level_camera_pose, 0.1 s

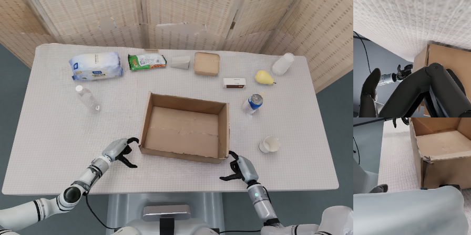R 242 918 104, -87 49 11, 20 14 97, 94, tips -4 81 137, -10 160 141, -18 80 87, -32 84 75, -49 86 65. L -128 911 151, 90 40 -16, 8 21 97, 95, tips 25 72 138, 40 154 144, 31 82 79, 47 86 69, 60 82 57. Camera 969, 4 94 33, 100 -4 0
R561729276413549511520514597094t500500500i500500500m500500500r500500500l500500500 L468728288590540484508521597095t500500500i500500500m500500500r500500500l500500500

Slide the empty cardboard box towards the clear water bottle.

R556729279412547510519515597101i500499500 L465727280590539483509522597101t500501500
